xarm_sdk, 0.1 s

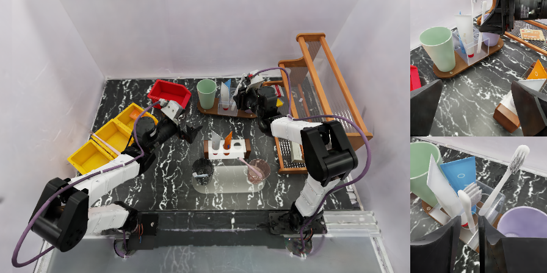R 492 -115 152, 87 44 -20, 44 -90 -7, 22. L 330 74 216, 70 -71 -4, -72 -70 0, 90. Camera -123 11 849, 51 2 -86, 0 -100 -2
right.set_servo_cartesian([491.6, -114.6, 152.1, -161.7, -77.6, 8.1])
right.set_gripper_position(212)
left.set_servo_cartesian([330.3, 73.9, 215.7, -177.8, -87.9, -47.9])
left.set_gripper_position(844)

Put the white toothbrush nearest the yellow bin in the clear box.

right.set_servo_cartesian([493.8, -113.6, 161.6, -160.2, -79.2, 6.6])
right.set_gripper_position(280)
left.set_servo_cartesian([330.3, 73.9, 215.7, -178.0, -87.9, -47.6])
left.set_gripper_position(849)
